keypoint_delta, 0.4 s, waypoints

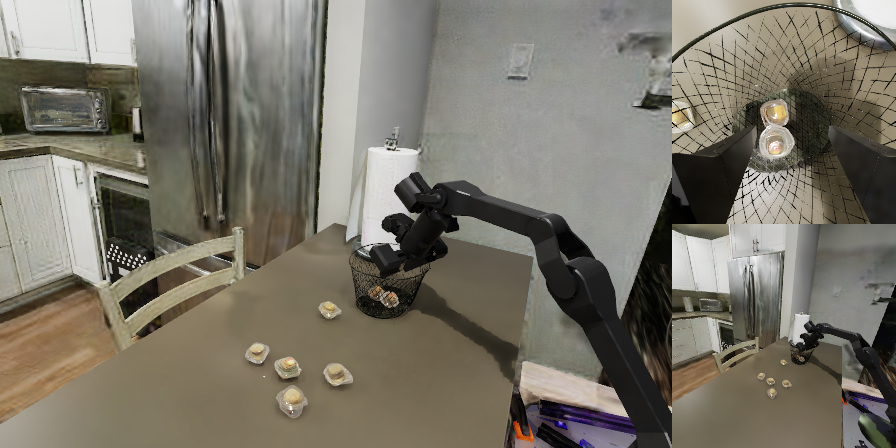R 160 413 824, -28 87 41, 82 0 57, 66. Camera 496, 2 35 94, 100 -6 0

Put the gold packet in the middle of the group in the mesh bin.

R516472496499496506491497501
